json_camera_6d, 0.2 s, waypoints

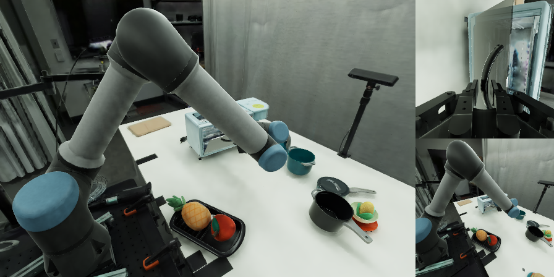R 129 6 941, -36 9 93, -28 -96 -2, 19. Camera 628, -5 -86 -50
{"arm": {"position": [0.129, 0.006, 0.941], "rotation": [-0.887, 0.268, -0.376, -0.283, -0.959, -0.016], "gripper": 0.019}}

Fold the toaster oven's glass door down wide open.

{"arm": {"position": [0.140, 0.039, 0.936], "rotation": [-0.888, 0.266, -0.376, -0.233, -0.963, -0.132], "gripper": 0.019}}
